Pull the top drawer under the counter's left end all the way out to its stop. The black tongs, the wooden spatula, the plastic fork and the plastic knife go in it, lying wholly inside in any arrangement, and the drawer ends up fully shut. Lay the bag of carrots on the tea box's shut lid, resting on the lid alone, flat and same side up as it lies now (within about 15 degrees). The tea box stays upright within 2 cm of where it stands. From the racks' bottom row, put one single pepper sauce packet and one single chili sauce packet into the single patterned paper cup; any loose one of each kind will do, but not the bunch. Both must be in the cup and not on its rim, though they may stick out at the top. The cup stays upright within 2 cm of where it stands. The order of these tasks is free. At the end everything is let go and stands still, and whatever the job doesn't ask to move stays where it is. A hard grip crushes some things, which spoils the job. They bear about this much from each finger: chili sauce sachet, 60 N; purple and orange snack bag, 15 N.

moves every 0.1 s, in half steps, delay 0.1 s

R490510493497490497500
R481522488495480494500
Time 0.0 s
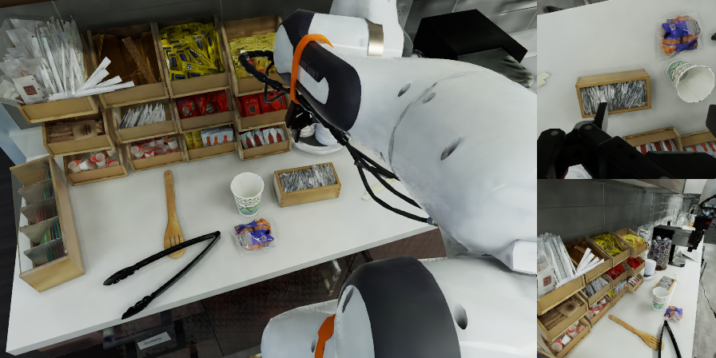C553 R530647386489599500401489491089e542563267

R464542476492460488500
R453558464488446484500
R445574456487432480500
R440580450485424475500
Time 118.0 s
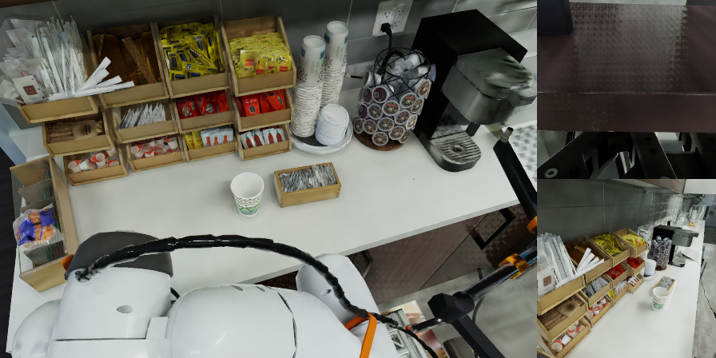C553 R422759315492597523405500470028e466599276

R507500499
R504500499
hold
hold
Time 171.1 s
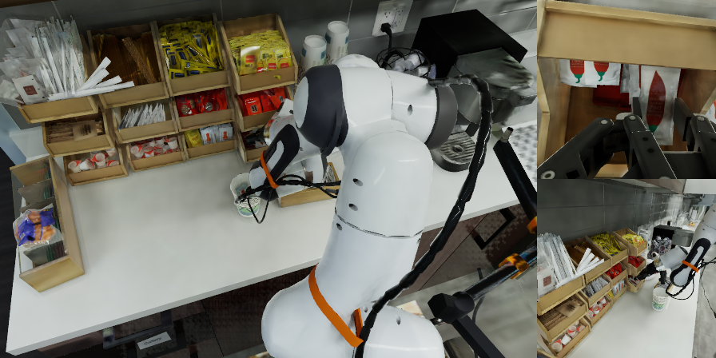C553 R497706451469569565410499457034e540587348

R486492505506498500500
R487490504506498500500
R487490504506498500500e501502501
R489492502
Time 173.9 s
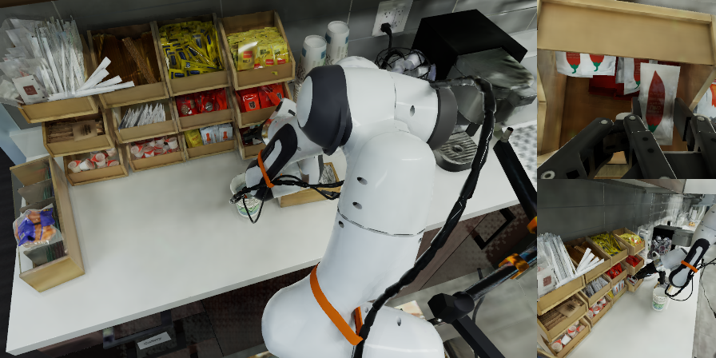C553 R495703453466565568410500456034e541588348

hold
hold
hold
hold
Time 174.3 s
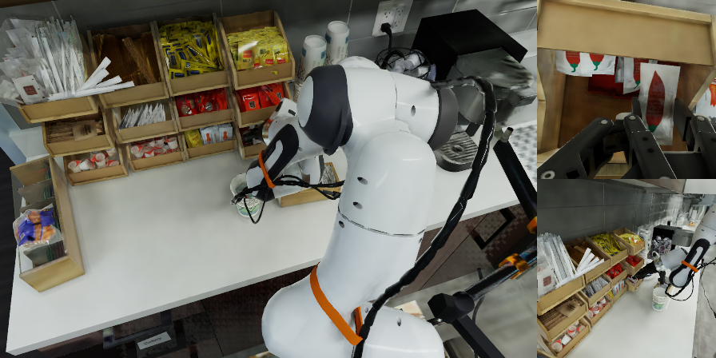C553 R495703452466565568410500455034e542588348

R502504493
R506506486496500498500
R511510479494500497500
R515514472490498495500
R520510460488500492500
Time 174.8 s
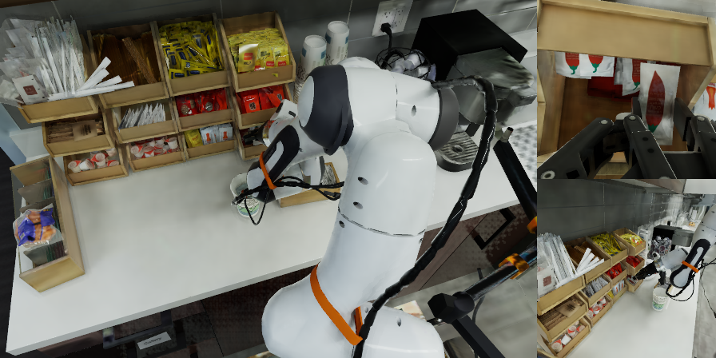C553 R495704451466565568411500455034e542588348

R526506451483500491500
R530486439482506489500
R535478421478510488500
R537456405475516488500
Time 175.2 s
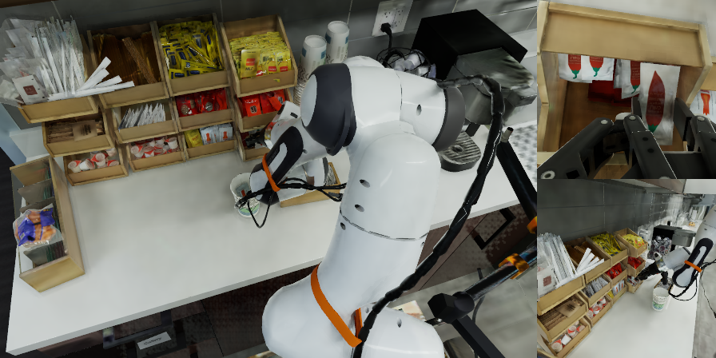C553 R497704448466567566411500455034e543587347

R536440395475522488500
R525420381479524489500
R513400373486522491500
R499410356486518491500
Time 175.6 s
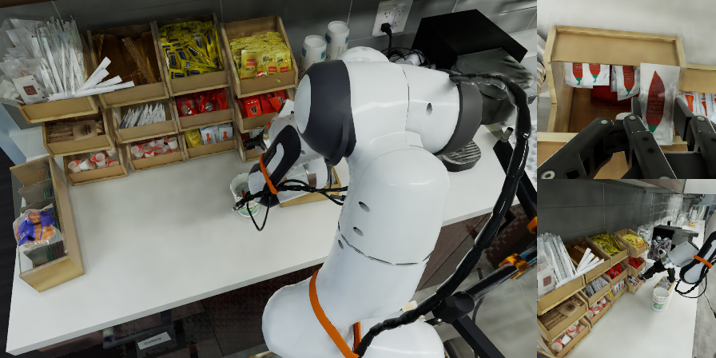C553 R498697437472573562408498460034e539575333

R496438337483514491500
R493474331485508490500
R493498334485502490500
R494514350486500488500
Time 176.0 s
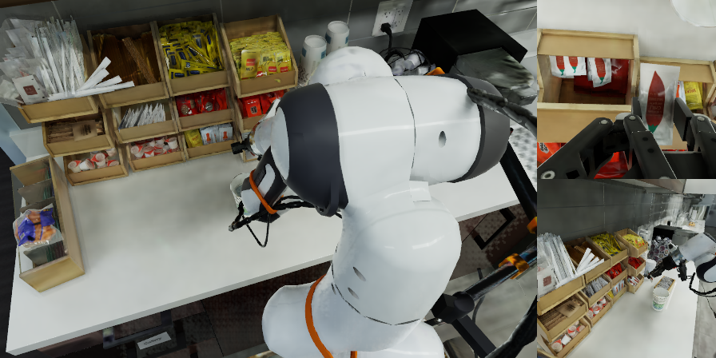C553 R492685419473575560408498462034e532564312

R492520365488498490500
R500516407492500491500
R506510442493502493500
R514506471495504494500
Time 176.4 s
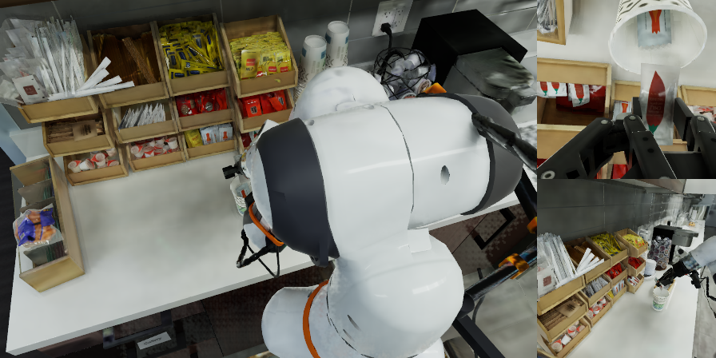C553 R488687402473578556409499458034e528562301

R515506484496506496500
R517508489496506496500
R517508489496506496500
R516506491496506496500
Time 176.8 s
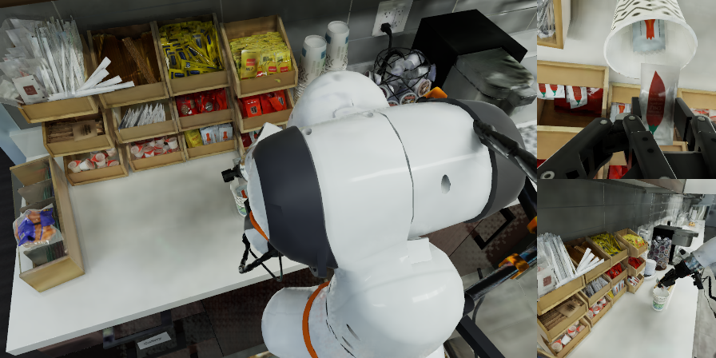C553 R488687400473579556409499458035e527561299

R513502493497506497500
R506500497
hold
hold
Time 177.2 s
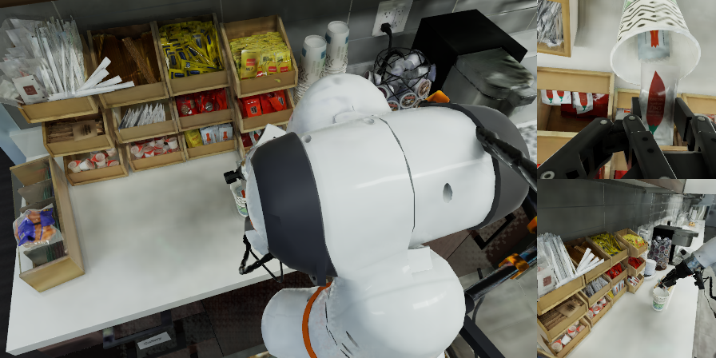C553 R490688399476580555408500460035e527561297

hold
hold
hold
R499522501494498497500
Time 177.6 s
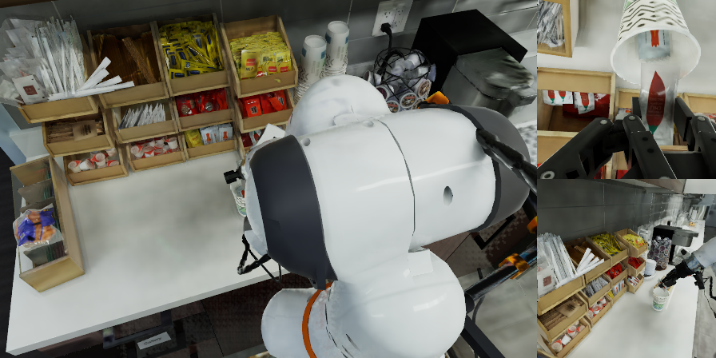C553 R490687399476580555408500461035e527561297

R499544501490498495500
R496562501485498492500
R494574503480496494500
R494572505482496495500
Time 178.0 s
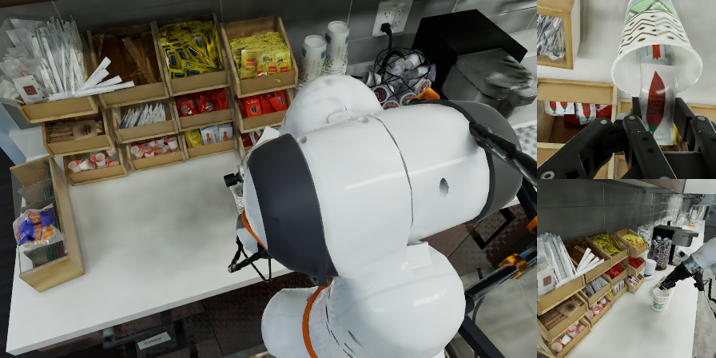C553 R491692398480583552407501462035e527561299

R495564513486496497500
R494556520490496498500
R489550518494494500500
R487536518496494501500
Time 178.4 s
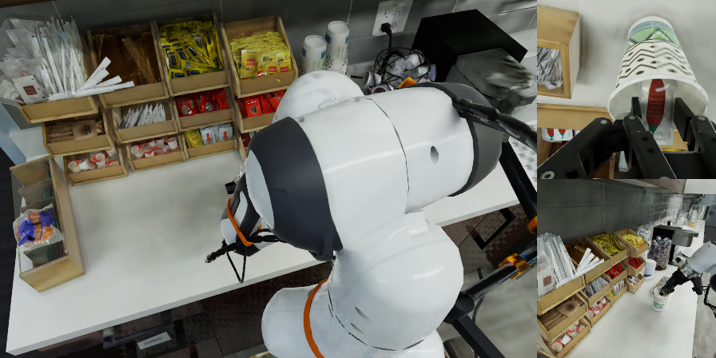C553 R492700397483587546407501463035e527563305

R484524518498494504500
R484512518501494504506
R485506519503496503506
R488502519503496503506
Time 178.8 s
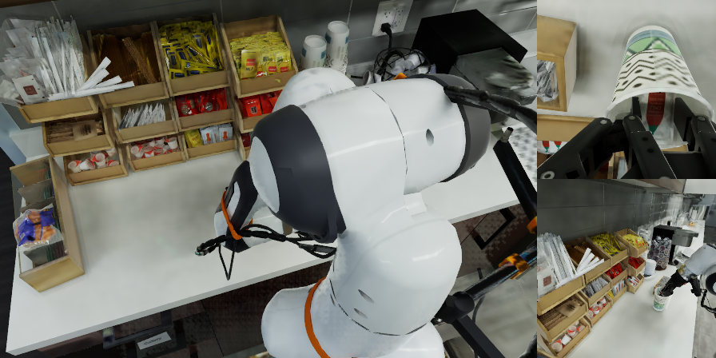C553 R492704397483588543408501462037e527564309

R488502519503496503500
R488502517
R491504511
R496504507
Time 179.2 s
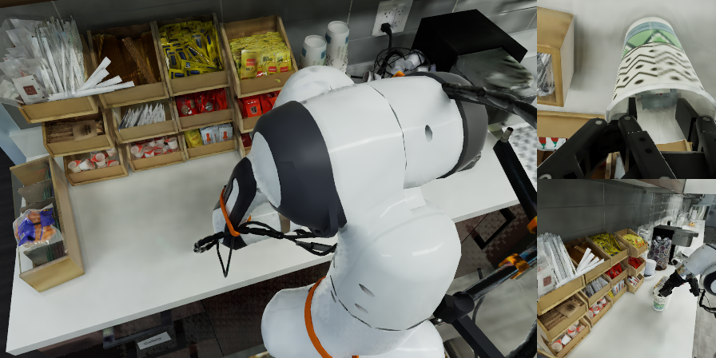C553 R490704398481588544408500461041e527564311

hold
R504500502
R506498500
R504496499
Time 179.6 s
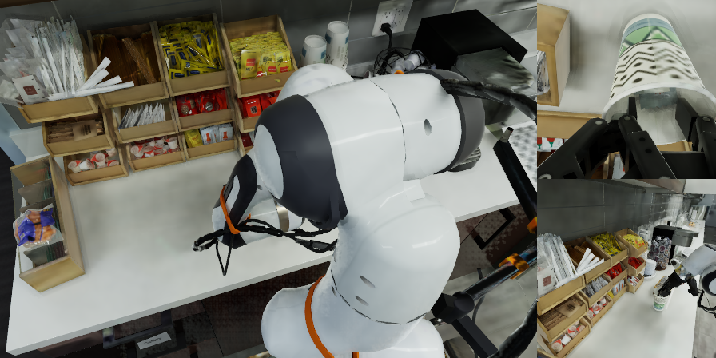C553 R489705399480588544408500460041e528565313

R503496497
R503496497
R503498497
R503498497
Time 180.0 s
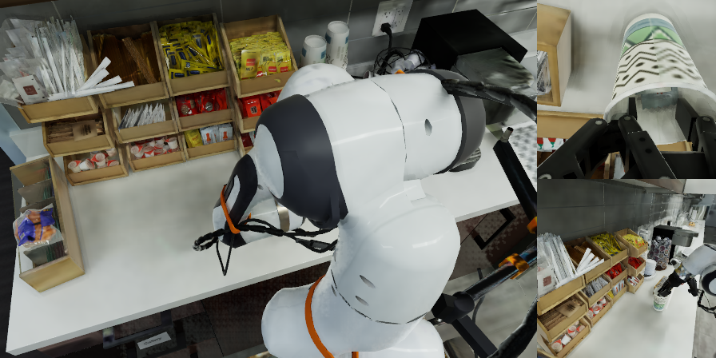C553 R490705399481588544408500460041e528565313

R502498496
R502498496
R503498497
R503498497
R503498497
R503498497
R503498497
R502500496
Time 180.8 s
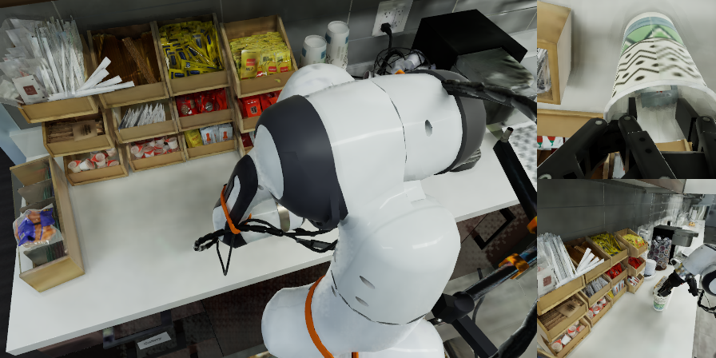C553 R490704399481588544408500460041e528565313

R502500496
hold
hold
hold
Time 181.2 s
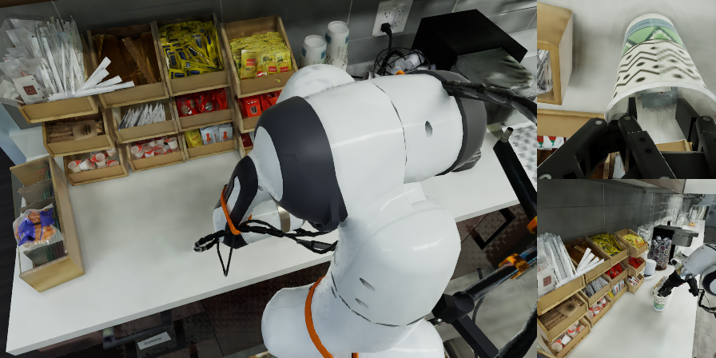C553 R490704399481588544408500460041e528564312

hold
hold
R499478499
R500454497501500501500
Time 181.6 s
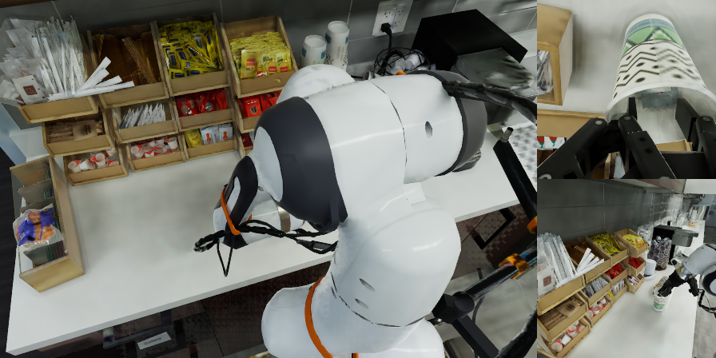C553 R490704399481588544408500460041e528564311

R506422503510506499529
R514396509519512494529e475478373
R511384512524516491526
R503380509529518490516
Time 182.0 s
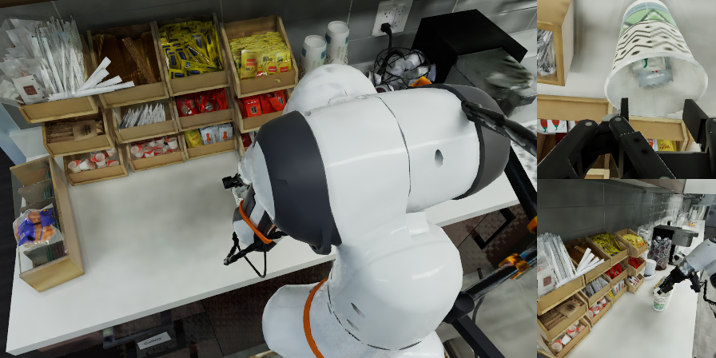C553 R490695400481586548408501462058e527562303

R499412499520512492507
R500448494513508493500
R504478493506506497500
R500494497
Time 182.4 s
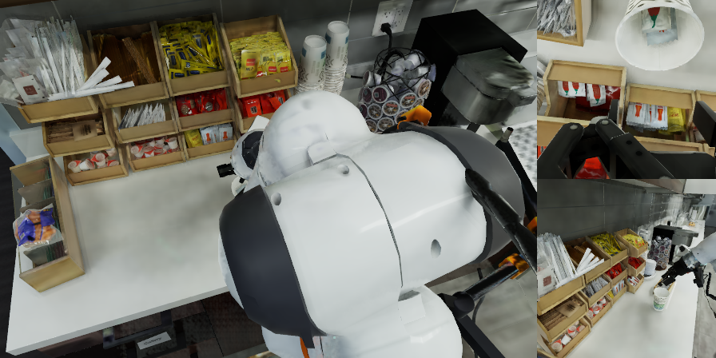C553 R490683401486581557406508466070e522561287

hold
R494502503
R494500503
R494502503
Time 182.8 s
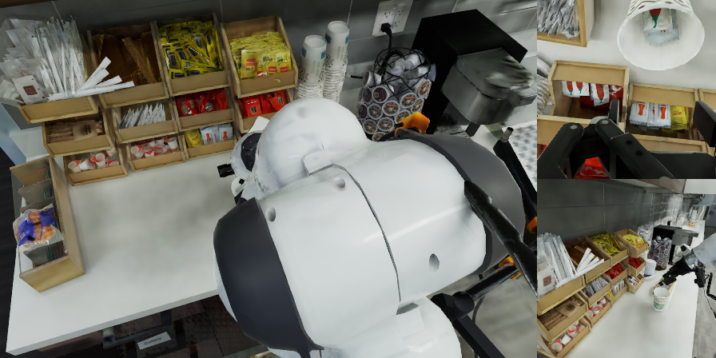C553 R490682400487580558405508469070e521561285

R497502503
hold
hold
hold
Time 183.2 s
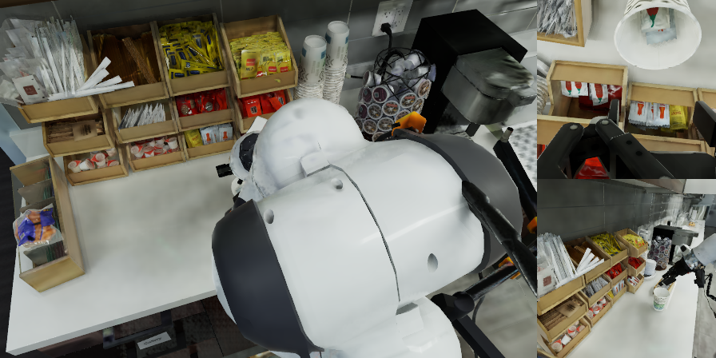C553 R490682400487580558405508469070e521561285

hold
hold
hold
hold
hold
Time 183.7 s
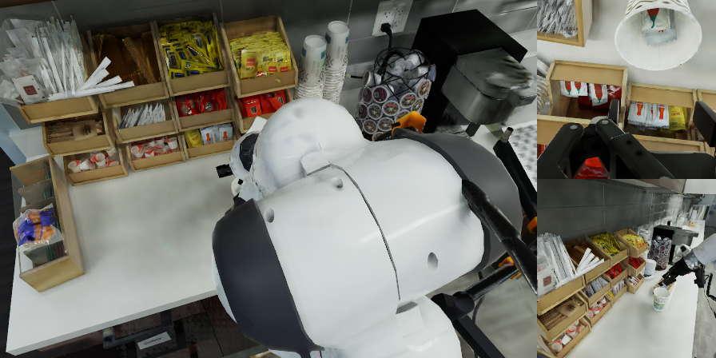C553 R490682400487581558406508468070e521561285

R500498503
R498498504
R498496504
R498496504
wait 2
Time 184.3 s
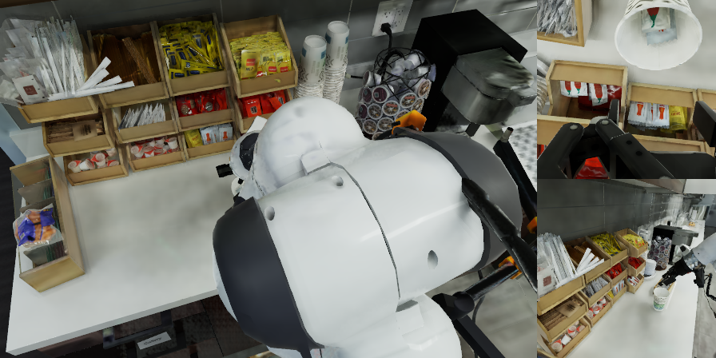C553 R490682400487581558406508468070e521561285

hold
hold
hold
hold
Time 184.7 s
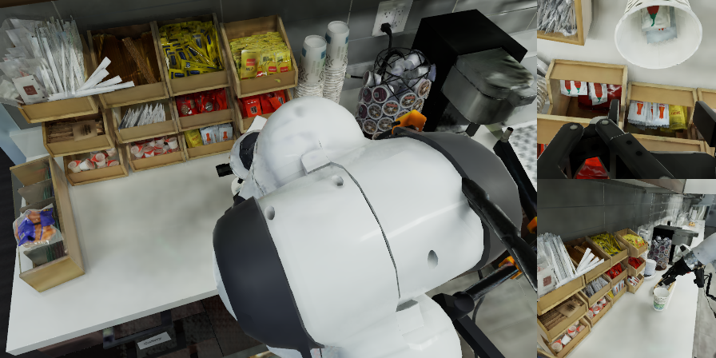C553 R489682400487580558406508468070e521561285

done
